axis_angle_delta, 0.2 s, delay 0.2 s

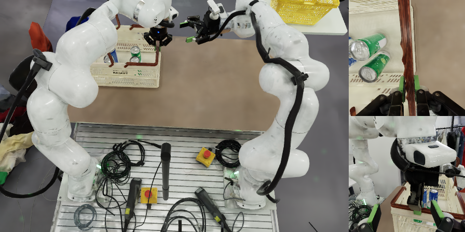R 542 -41 311, -35 94 0, 94 35 0, 87. L 537 76 208, 0 8 -100, 2 -100 -8, 18. Camera -268 -20 1130, 43 0 -90, 4 -100 2

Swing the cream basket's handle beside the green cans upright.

right position: 0.0 0.0 0.0; gripper: 8.7
left position: 0.0 0.9 3.5; rotation: -0.64 0.33 -0.69 0.2; gripper: 0.0
